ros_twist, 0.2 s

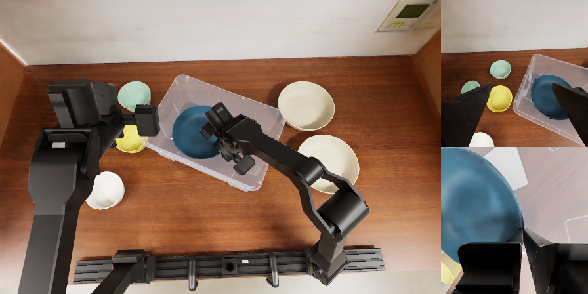R 340 13 63, 21 19 -96, -70 -66 -28, 0. L 354 241 315, 77 -1 -64, -3 -100 -2, 85. Camera 66 28 794, 36 -1 -93, -3 -100 0

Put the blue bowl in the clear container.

right_twist: {linear: {x: 0.003, y: 0.000, z: 0.006}, angular: {x: 0.00, y: -0.01, z: 0.01}}
right_gripper: {position: 0.022}
left_twist: {linear: {x: 0.000, y: 0.000, z: 0.000}, angular: {x: 0.00, y: 0.00, z: 0.00}}
left_gripper: {position: 0.085}
